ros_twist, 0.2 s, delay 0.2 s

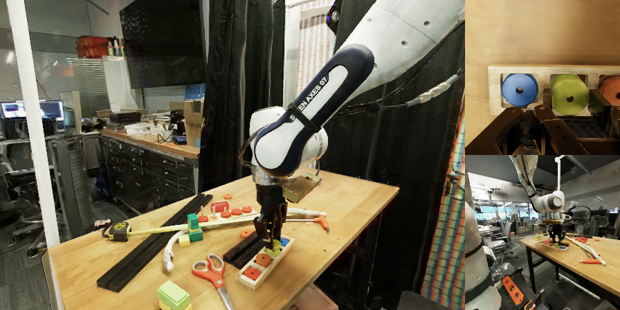R 467 18 42, -8 -1 -100, -14 99 0, 35. Camera 133 473 423, 70 -66 -25, -69 -72 -3

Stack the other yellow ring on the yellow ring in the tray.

twist: {linear: {x: 0.002, y: 0.001, z: -0.028}, angular: {x: 0.00, y: 0.00, z: 0.00}}
gripper: {position: 0.000}
